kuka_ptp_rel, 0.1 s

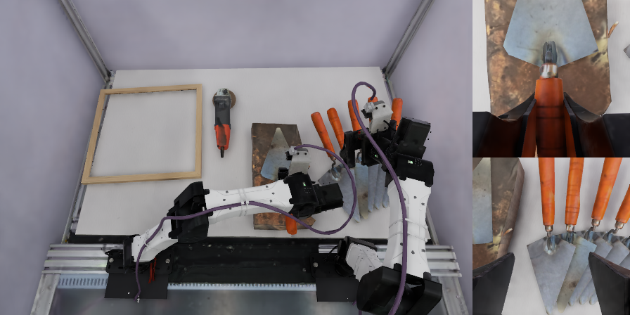R joints -18 58 57 -42 -27 -23, 284 -325 212, 75 24 -62, 31 -95 -1, 88. L joints -78 134 124 -74 -47 -74, 202 -132 116, 73 8 -68, 2 -100 -9, 26. Camera -142 -19 964, 46 4 -88, 2 -100 -3

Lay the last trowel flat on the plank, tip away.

L: PTP_REL {A1 0.15, A2 0.13, A3 0.22, A4 -0.20, A5 0.01, A6 -0.02}
L: GRIP(0.0)
